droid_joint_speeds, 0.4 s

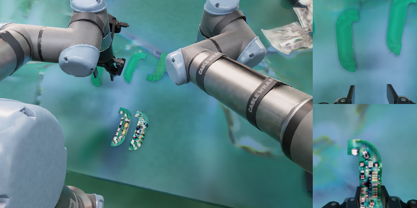R joints -53 -111 -105 -54 90 166, 530 -65 68, -1 0 -100, -78 63 1, 32. L joints -83 -92 -125 -53 90 5, 441 226 90, 0 0 -100, 3 -100 0, 50. Camera -2 3 861, 44 5 -89, 20 -98 4

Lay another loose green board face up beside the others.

[0.22, 0.19, -0.24, 0.07, 0.01, -1.42, 0.80, 0.06, -0.20, 0.05, 0.16, 0.00, 0.06, 0.42]
